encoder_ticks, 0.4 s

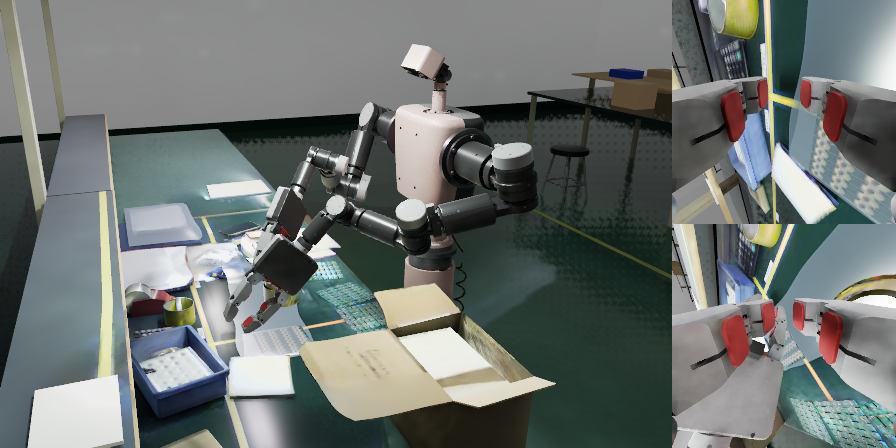R joints -64 109 -148 95 -3 -80 -71, 554 13 113, 54 49 -69, -51 -46 -72, 30. L joints 15 108 158 45 156 74 29, 651 122 36, 69 -1 -72, -72 2 -69, 50. Camera 908 1615 865, -32 -88 -34, -94 34 0
1315,3285,369,3126,2010,1140,1242,30,2220,3272,3842,2561,3827,2888,2381,50

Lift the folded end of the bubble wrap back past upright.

1311,3284,366,3126,2008,1141,1242,30,2219,3263,3834,2577,3825,2900,2387,50
